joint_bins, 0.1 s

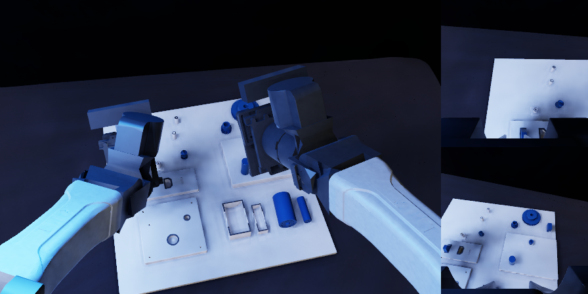R joints 16 93 72 -18 3 1, 432 -135 166, 76 17 -63, 22 -97 1, 45. L joints -26 112 79 -11 -23 -21, 472 80 88, 77 7 -64, 9 -100 0, 23. Camera -3 3 823, 57 -9 -82, -15 -99 0

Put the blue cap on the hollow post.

130 133 130 131 127 128 156 130 123 126 124 130 129 78
